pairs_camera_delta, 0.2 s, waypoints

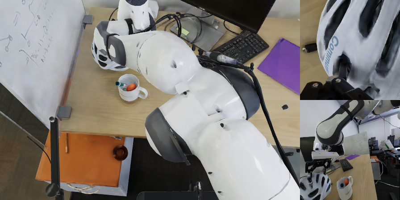R -107 -248 1015, -20 14 97, -86 -51 -10, 74. Camera 965, 1 -46 -89

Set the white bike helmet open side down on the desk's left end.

position x=-36 y=+14 z=+0 rotation rx=-0.8 ry=-2.7 rz=-6.9 grip=-39
